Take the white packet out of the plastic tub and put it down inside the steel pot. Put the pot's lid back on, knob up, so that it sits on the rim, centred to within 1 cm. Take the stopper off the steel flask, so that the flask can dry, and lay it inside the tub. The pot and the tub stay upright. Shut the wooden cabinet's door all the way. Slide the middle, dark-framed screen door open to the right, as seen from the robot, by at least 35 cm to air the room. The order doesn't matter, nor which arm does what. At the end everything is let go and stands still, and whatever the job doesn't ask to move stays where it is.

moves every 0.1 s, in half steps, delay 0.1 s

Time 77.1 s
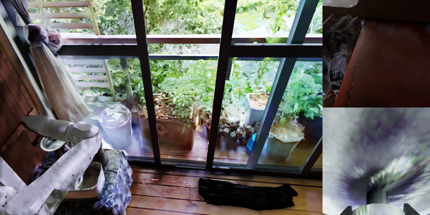C542 R308770491513595530408501539040e399711430 L251717396499600497400499507089e170653326

R546448475
R558476470
R569496476e566476485
R568500478e569476482
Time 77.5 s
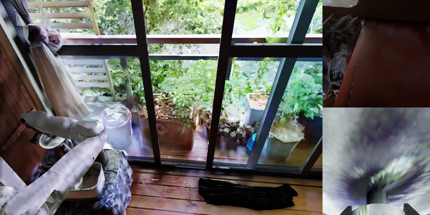C542 R315758487512594531407500538040e409705429 L251717396499600497400499507089e170653326

R571496476
R549490492
R552500500
R562508503
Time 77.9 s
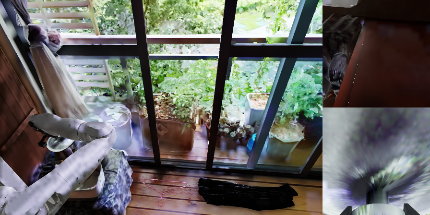C542 R328760482513594530408500539040e421703425 L251717396499600497400499507089e170653326

R570514497
R554510501
R555518513
R553530519
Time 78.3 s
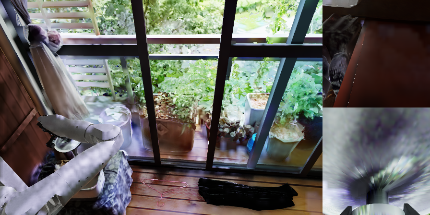C542 R339762483513594531408500539040e430703421 L251717396499600497400499507089e170653326

R556536522
R541524515e521528479
R544528520e517534478
R542540526
